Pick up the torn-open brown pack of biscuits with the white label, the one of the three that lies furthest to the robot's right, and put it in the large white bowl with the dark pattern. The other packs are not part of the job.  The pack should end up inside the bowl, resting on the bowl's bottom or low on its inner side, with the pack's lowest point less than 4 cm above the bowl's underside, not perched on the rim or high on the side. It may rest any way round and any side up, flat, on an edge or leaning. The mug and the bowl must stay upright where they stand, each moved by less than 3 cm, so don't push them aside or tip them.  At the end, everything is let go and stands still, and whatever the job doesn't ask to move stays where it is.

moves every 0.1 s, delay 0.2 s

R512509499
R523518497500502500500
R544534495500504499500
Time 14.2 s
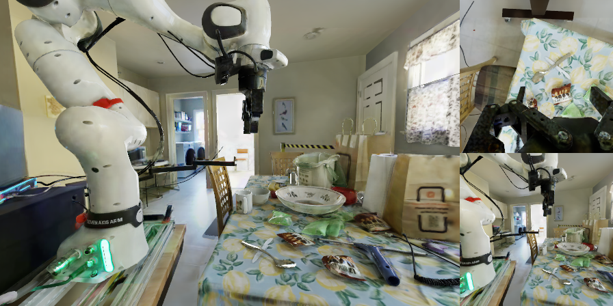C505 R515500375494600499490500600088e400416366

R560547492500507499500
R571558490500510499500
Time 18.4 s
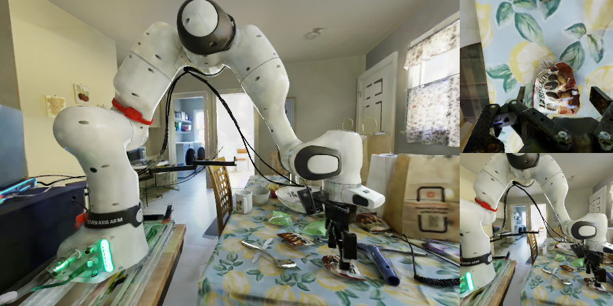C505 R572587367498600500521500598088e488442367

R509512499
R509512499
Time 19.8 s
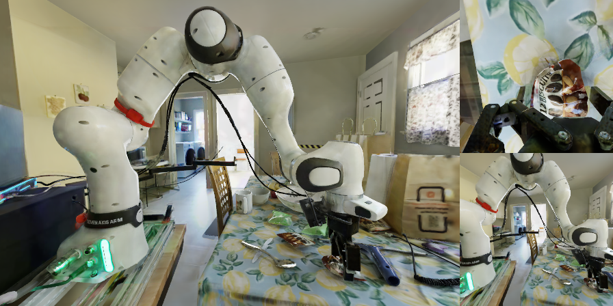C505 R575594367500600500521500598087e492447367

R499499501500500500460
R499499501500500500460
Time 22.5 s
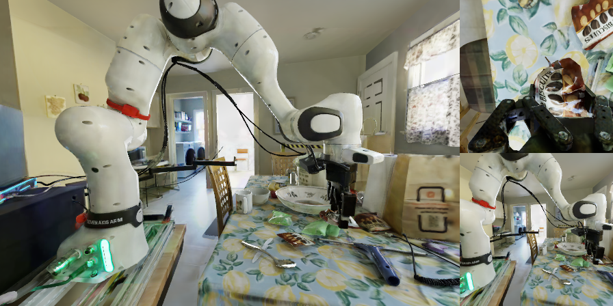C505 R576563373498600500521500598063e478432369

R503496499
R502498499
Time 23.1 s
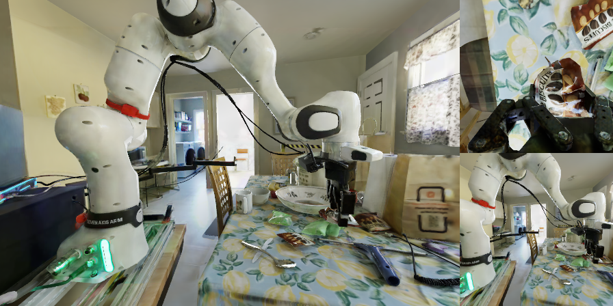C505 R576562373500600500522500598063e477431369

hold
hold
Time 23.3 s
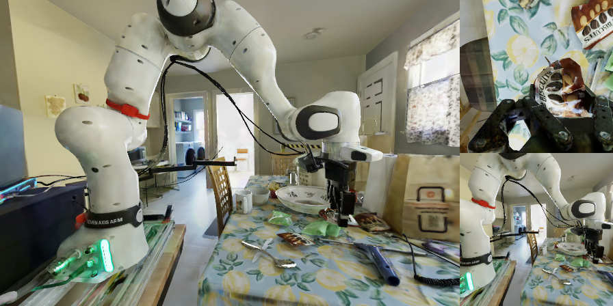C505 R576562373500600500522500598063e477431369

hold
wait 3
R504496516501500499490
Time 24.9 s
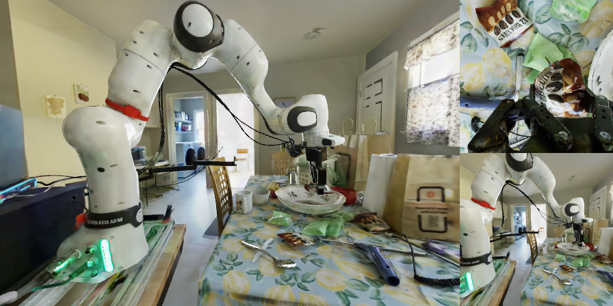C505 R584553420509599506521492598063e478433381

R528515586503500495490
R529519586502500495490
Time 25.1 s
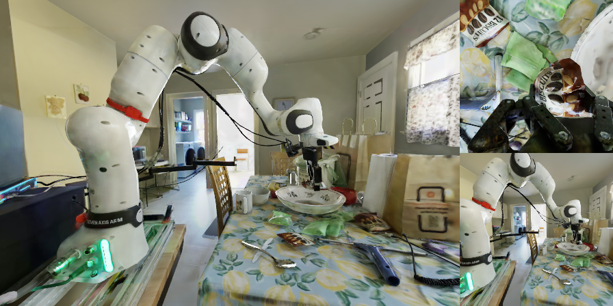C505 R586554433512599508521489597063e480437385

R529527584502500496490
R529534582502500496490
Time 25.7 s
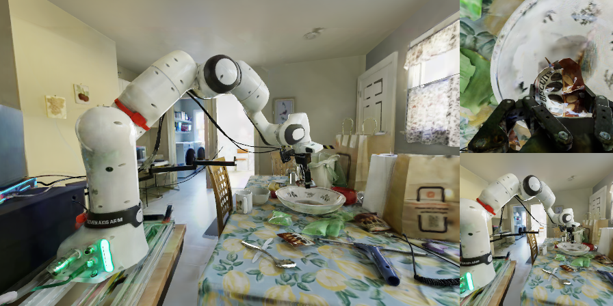C505 R593563468518597514520483597063e488455400

R515552517
R513541510
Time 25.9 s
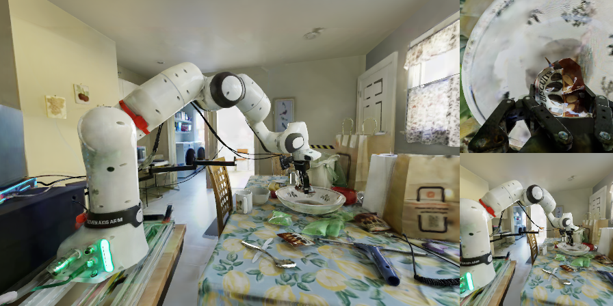C505 R595572475518597514520482596063e491464404

R510528508
R508521507
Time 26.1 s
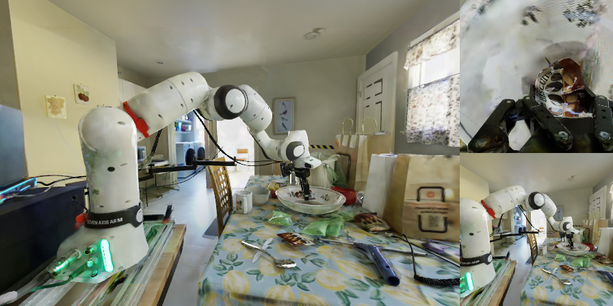C505 R596581476518597514520483596063e493472406

R505516506
R503513506
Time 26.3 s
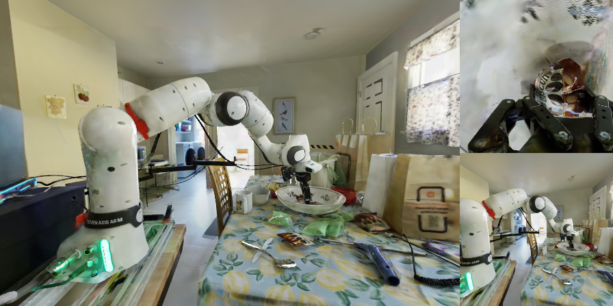C505 R597585477518597514520483596063e494476407

R502510505
R502507505
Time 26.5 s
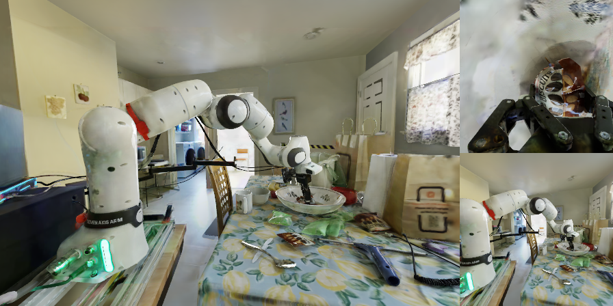C505 R598587477518597514521483596063e494479407

R502505504
R502504504
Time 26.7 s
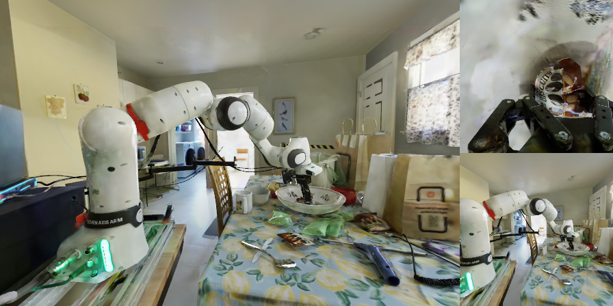C505 R598588477518597514521482596063e494480407

R501504503
R501504503
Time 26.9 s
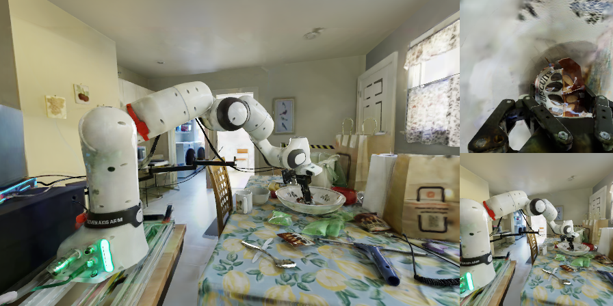C505 R598588477518597514520482596063e494480407

R500504503
R499503502
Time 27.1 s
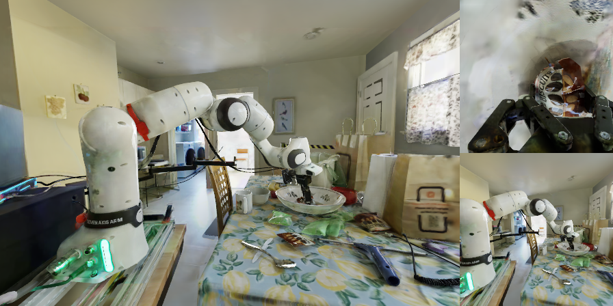C505 R598588478519597514520483596063e494480408

R499502501
hold
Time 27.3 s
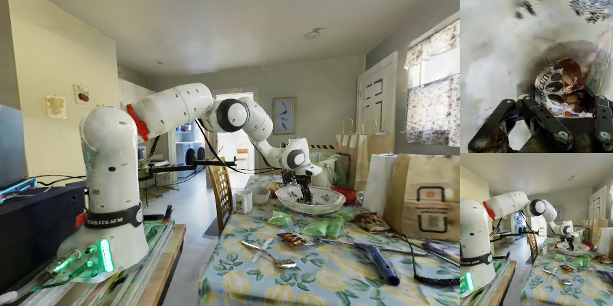C505 R598588478519597513519484597063e494481408

hold
R500499498
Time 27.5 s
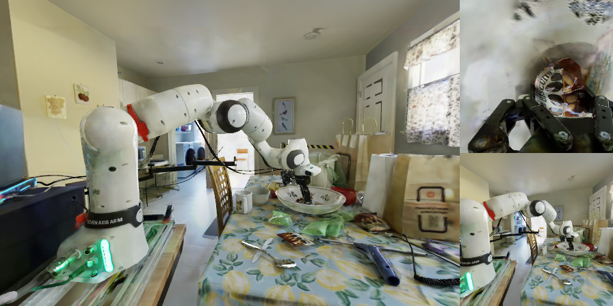C505 R598589479519597512519484597063e494482409

hold
hold
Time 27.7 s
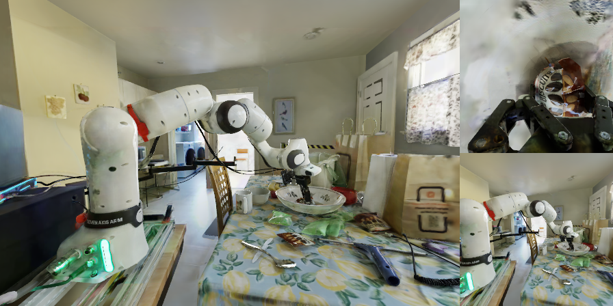C505 R598589478519597512519485597063e494482409

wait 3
R498500500501500500526
R498499500500500500526
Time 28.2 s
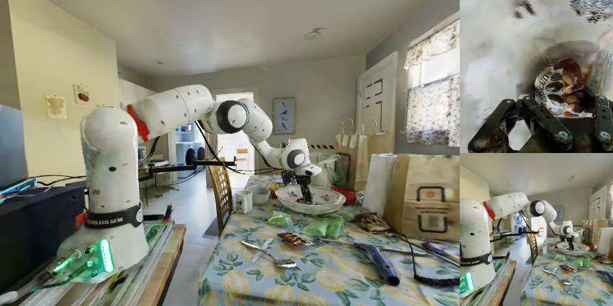C505 R599589478519597512520485597063e494482409

R498499500500500500526
R498499500500500500519
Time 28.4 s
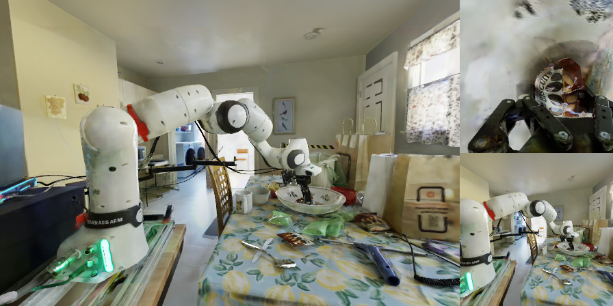C505 R599589478519597512520485597066e494482409

R498499500500500500509
R498499500
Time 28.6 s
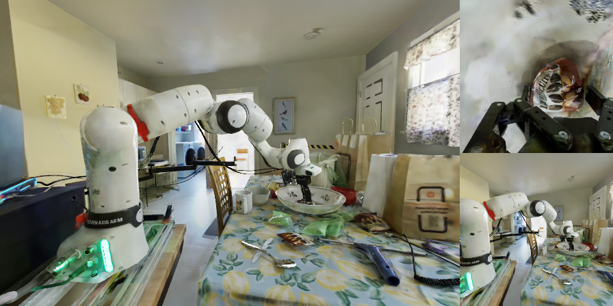C505 R599589478519597512520485597083e494482409

R496488499
R494477498
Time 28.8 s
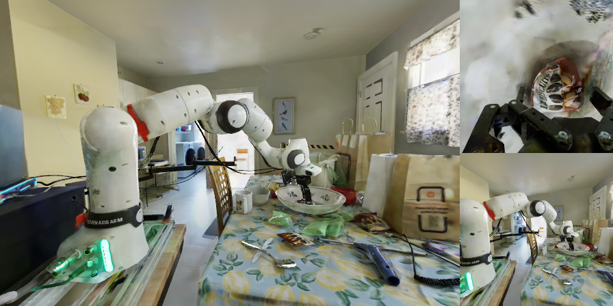C505 R599589478519597512520485597088e494482409

R491458495
R487443493
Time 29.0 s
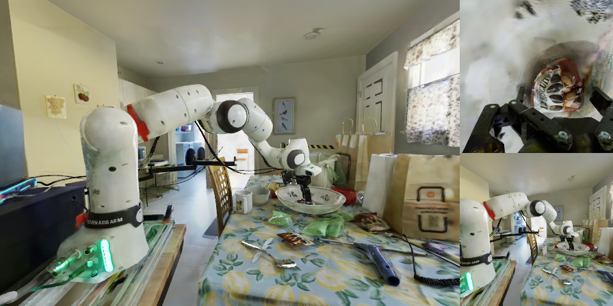C505 R598588478519598512520485597088e494481409

R483433491
R480428488
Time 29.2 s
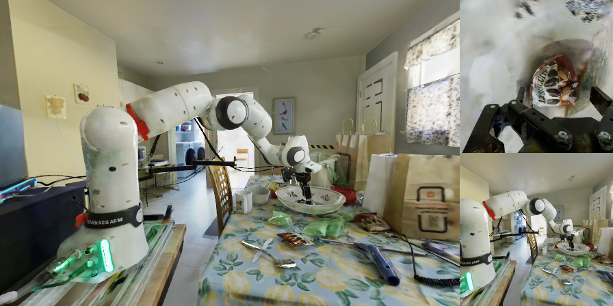C505 R598583478519597512520484597088e493477408

R478436486
R477444485
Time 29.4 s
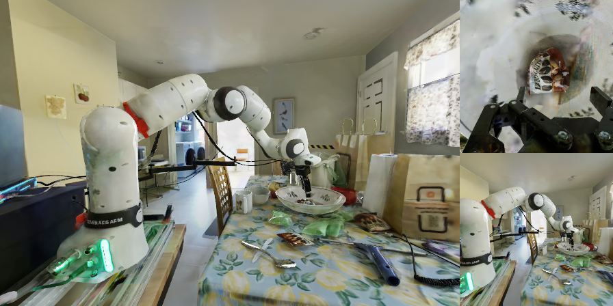C505 R598574478521597513519483597088e491470407

R481465487
R486482490
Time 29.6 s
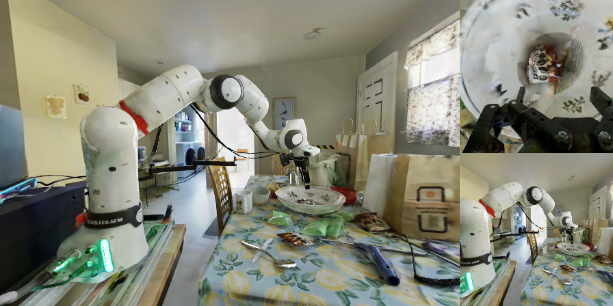C505 R596564477521597513519483597088e489462406

R490495493
R493501495
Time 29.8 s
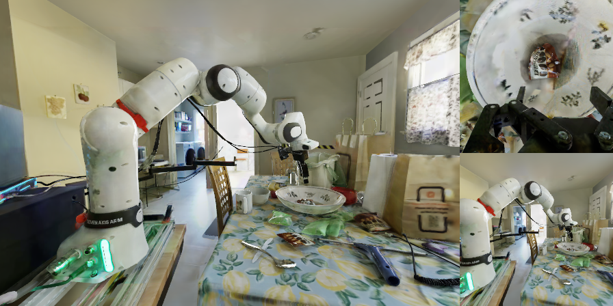C505 R594557476520597512519483597088e487457405

R496501496
R498499497
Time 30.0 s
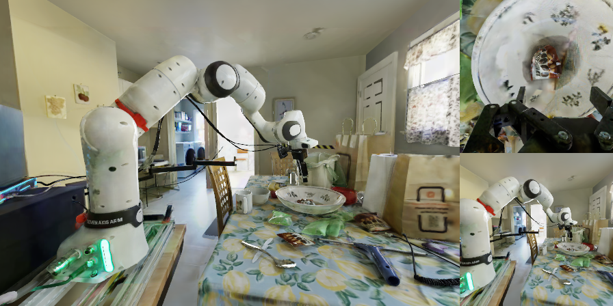C505 R593557475520597512519484597088e486455404

R499497498
R499496499
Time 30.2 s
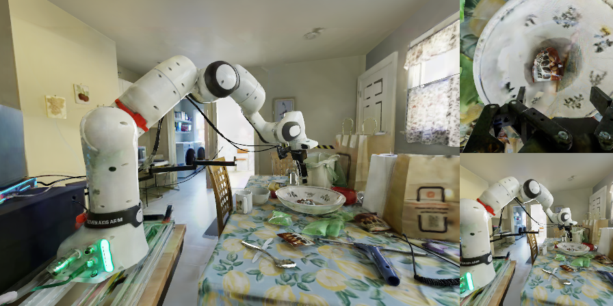C505 R592558475519597512520485597088e486455404

R499497500
hold
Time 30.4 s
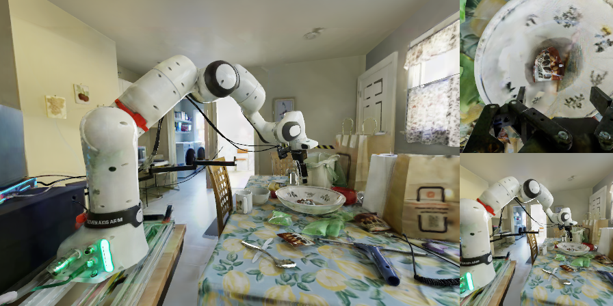C505 R592557474519597512520485597088e486455404

hold
hold
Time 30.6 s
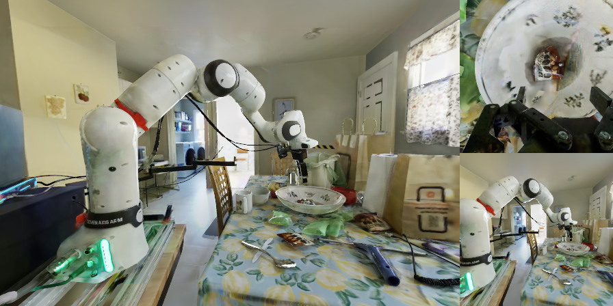C505 R592557474519597512520484597088e486454404

hold
hold
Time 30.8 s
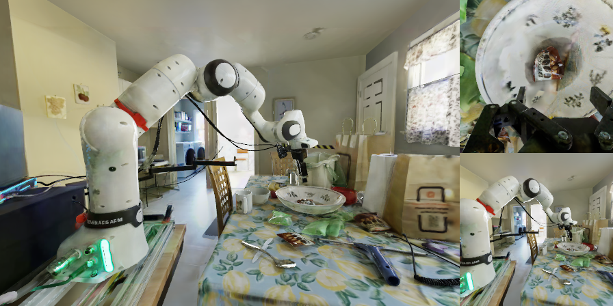C505 R592557474519597512520484597088e486454404

hold
hold
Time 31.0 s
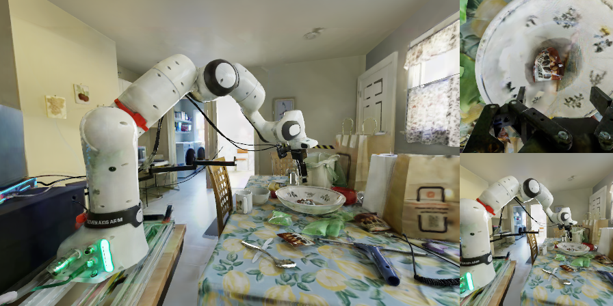C505 R592557474519597512520484597088e486454404

hold
hold
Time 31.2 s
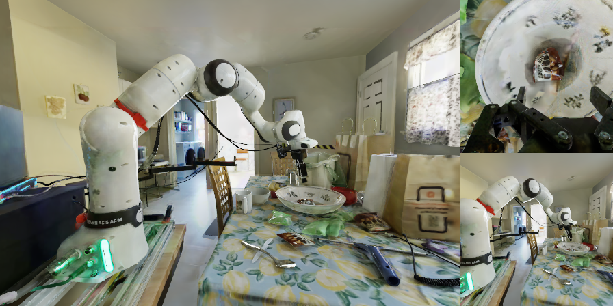C505 R592557474519597512520484597088e486454404

hold
hold
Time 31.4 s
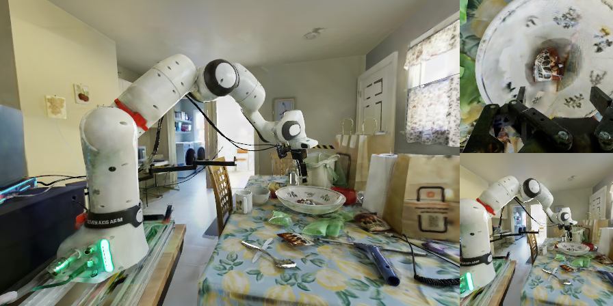C505 R592557474519597512520484597088e486454404

hold
hold
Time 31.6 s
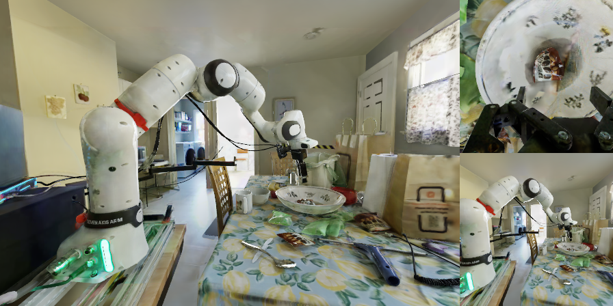C505 R592557474519597512520484597088e486454404

hold
hold
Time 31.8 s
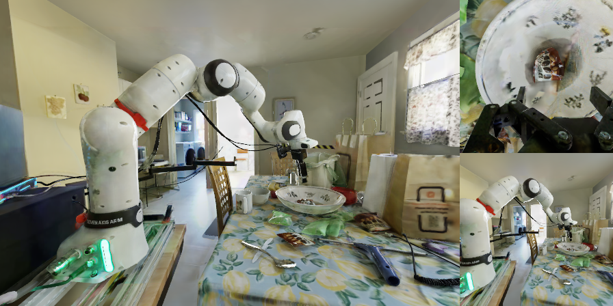C505 R592557474519597512520484597088e486454404

done
